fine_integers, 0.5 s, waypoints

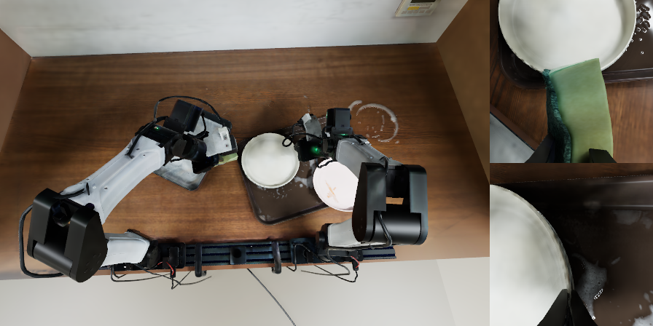R 314 -199 43, 38 42 -83, 35 -89 -29, 2. L 251 39 123, 9 -55 -83, -98 -19 2, 18. Camera -44 -24 843, 36 -1 -93, -4 -100 -1
31403,-19902,4335,-26592,-3941,-6401,204,25100,3908,12341,20712,-17070,6198,1785

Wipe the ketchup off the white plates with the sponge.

31552,-19918,5100,-26582,-3962,-6494,2894,25169,3872,12361,20690,-17094,6282,1139
